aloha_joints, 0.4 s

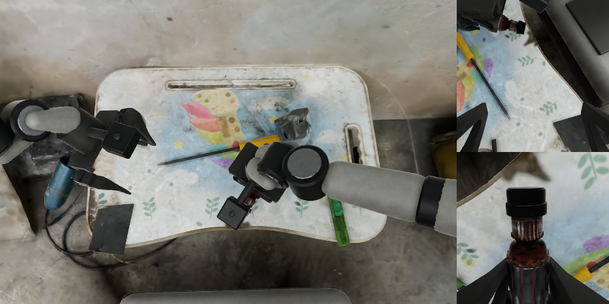R joints -51 38 -80 -106 -39 13 -69, 377 -56 55, 6 -5 -100, 60 80 -1, 35. L joints -45 66 -55 -98 20 -20 -74, 379 159 172, -27 -63 -73, -90 43 -4, 89. Camera 126 28 894, 35 -3 -94, -4 -100 2
[-0.779, 1.157, -0.958, -1.708, 0.349, -0.343, -1.288, 0.99, -0.896, 0.660, -1.390, -1.855, -0.686, 0.227, -1.212, 0.39]

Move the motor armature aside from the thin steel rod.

[-0.778, 1.152, -0.953, -1.704, 0.353, -0.345, -1.295, 0.99, -0.841, 0.582, -1.380, -1.886, -0.650, 0.610, -1.262, 0.00]
